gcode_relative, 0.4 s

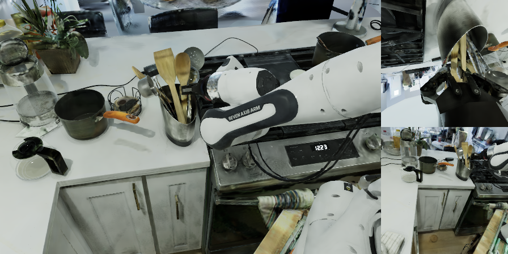R 554 -160 190, 83 -15 -54, 33 91 25, 32. Camera 59 396 768, 46 -53 -71, -76 -65 -1

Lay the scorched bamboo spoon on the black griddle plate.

G91 G1 X6.8 Y0.3 Z-2.8 A0.0 B0.0 C-0.2 S0.0
